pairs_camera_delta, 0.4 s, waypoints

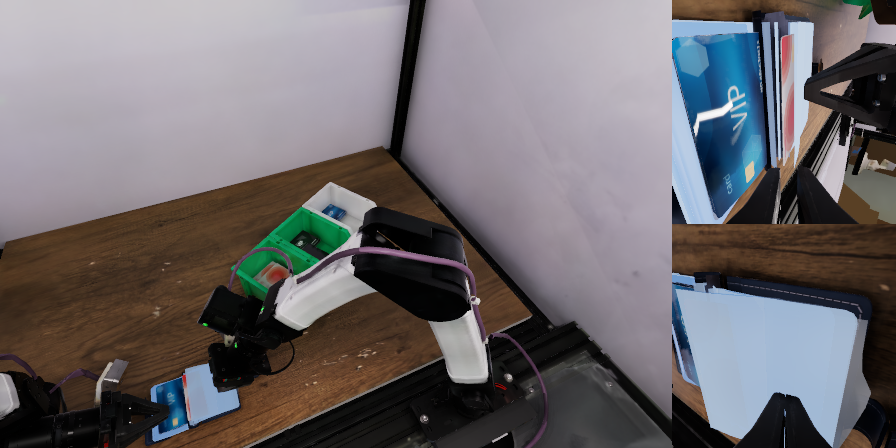R -209 297 669, -52 74 43, 76 16 64, 0. L -296 321 615, 83 6 56, 42 -74 -53, 8. Camera 707, 0 -70 -72

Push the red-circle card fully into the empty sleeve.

R: rotation rx=+0.1 ry=+0.0 rz=+0.1 | L: position x=+8 y=-6 z=+21 rotation rx=-0.1 ry=-0.2 rz=-0.2 grip=-8
